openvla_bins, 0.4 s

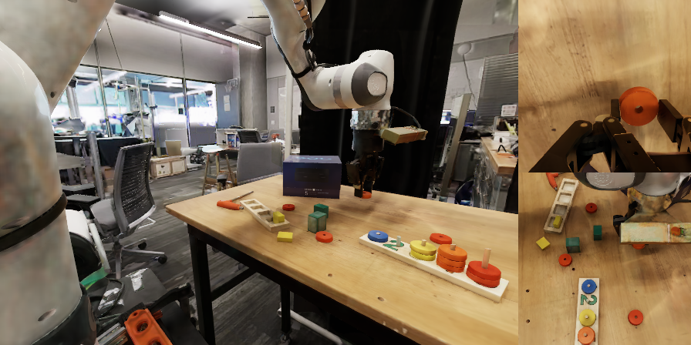R 285 53 641, 3 97 23, -82 15 -55, 36. Camera 254, -2 -98 -21

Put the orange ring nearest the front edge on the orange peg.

134 131 82 129 128 128 1
